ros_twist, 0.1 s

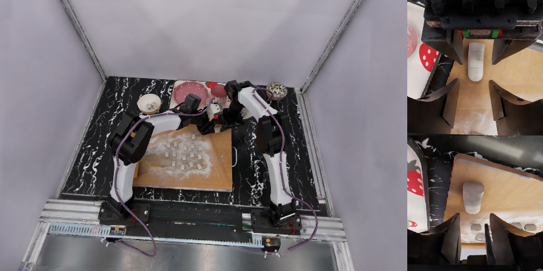R 410 -81 63, -6 13 -99, -95 -31 2, 45. L 399 -36 70, 26 -78 -57, -95 -32 0, 45. Camera -162 1 934, 51 0 -86, 4 -100 2

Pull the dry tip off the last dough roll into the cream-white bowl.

right_twist: {linear: {x: 0.006, y: 0.004, z: -0.040}, angular: {x: 0.00, y: 0.00, z: 0.00}}
right_gripper: {position: 0.045}
left_twist: {linear: {x: 0.015, y: -0.038, z: -0.038}, angular: {x: 0.00, y: -0.01, z: -0.06}}
left_gripper: {position: 0.045}
